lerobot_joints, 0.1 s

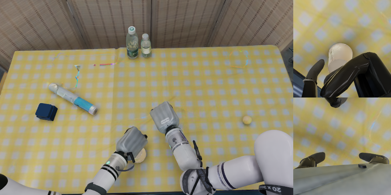R joints 77 -85 8 -109 -8 72 -72, 422 -72 127, 0 0 -100, 85 53 0, 64, tips -16 88 131, -25 141 137, -30 87 92, -42 91 72, -59 88 68. L joints -48 -100 -19 -112 31 62 106, 340 49 94, 0 1 -100, 74 -68 -1, 67, tips 9 81 131, 24 138 140, 32 81 94, 39 80 74, 53 87 60. Camera 204 -10 872, 40 1 -92, -1 -100 -1
{"right_j1.pos": 77.0, "right_j2.pos": -85.2, "right_j3.pos": 8.2, "right_j4.pos": -108.8, "right_j5.pos": -8.4, "right_j6.pos": 71.5, "right_j7.pos": -71.5, "right_grip.pos": 61, "right_thumb_x.pos": -16.5, "right_thumb_y.pos": 87.8, "right_thumb_z.pos": 130.5, "right_index_x.pos": -25.3, "right_index_y.pos": 140.9, "right_index_z.pos": 137.4, "right_middle_x.pos": -29.8, "right_middle_y.pos": 86.8, "right_middle_z.pos": 92.1, "right_ring_x.pos": -41.8, "right_ring_y.pos": 91.4, "right_ring_z.pos": 71.6, "right_little_x.pos": -59.1, "right_little_y.pos": 88.3, "right_little_z.pos": 68.2, "left_j1.pos": -47.7, "left_j2.pos": -99.9, "left_j3.pos": -18.8, "left_j4.pos": -112.5, "left_j5.pos": 31.0, "left_j6.pos": 62.2, "left_j7.pos": 105.6, "left_grip.pos": 65, "left_thumb_x.pos": 8.6, "left_thumb_y.pos": 81.4, "left_thumb_z.pos": 130.6, "left_index_x.pos": 24.3, "left_index_y.pos": 137.6, "left_index_z.pos": 140.0, "left_middle_x.pos": 31.8, "left_middle_y.pos": 81.2, "left_middle_z.pos": 93.7, "left_ring_x.pos": 38.8, "left_ring_y.pos": 80.2, "left_ring_z.pos": 73.9, "left_little_x.pos": 53.1, "left_little_y.pos": 86.9, "left_little_z.pos": 59.6}

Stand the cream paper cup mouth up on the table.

{"right_j1.pos": 77.0, "right_j2.pos": -85.2, "right_j3.pos": 8.2, "right_j4.pos": -108.8, "right_j5.pos": -8.4, "right_j6.pos": 71.5, "right_j7.pos": -71.5, "right_grip.pos": 68, "right_thumb_x.pos": -16.4, "right_thumb_y.pos": 88.4, "right_thumb_z.pos": 130.1, "right_index_x.pos": -25.3, "right_index_y.pos": 140.2, "right_index_z.pos": 137.3, "right_middle_x.pos": -29.8, "right_middle_y.pos": 86.8, "right_middle_z.pos": 92.1, "right_ring_x.pos": -41.8, "right_ring_y.pos": 91.4, "right_ring_z.pos": 71.6, "right_little_x.pos": -59.1, "right_little_y.pos": 88.3, "right_little_z.pos": 68.2, "left_j1.pos": -47.6, "left_j2.pos": -100.2, "left_j3.pos": -18.7, "left_j4.pos": -112.5, "left_j5.pos": 31.2, "left_j6.pos": 62.5, "left_j7.pos": 105.6, "left_grip.pos": 71, "left_thumb_x.pos": 8.5, "left_thumb_y.pos": 81.8, "left_thumb_z.pos": 130.3, "left_index_x.pos": 24.3, "left_index_y.pos": 137.2, "left_index_z.pos": 140.0, "left_middle_x.pos": 31.8, "left_middle_y.pos": 81.2, "left_middle_z.pos": 93.7, "left_ring_x.pos": 38.8, "left_ring_y.pos": 80.2, "left_ring_z.pos": 73.9, "left_little_x.pos": 53.1, "left_little_y.pos": 86.9, "left_little_z.pos": 59.6}
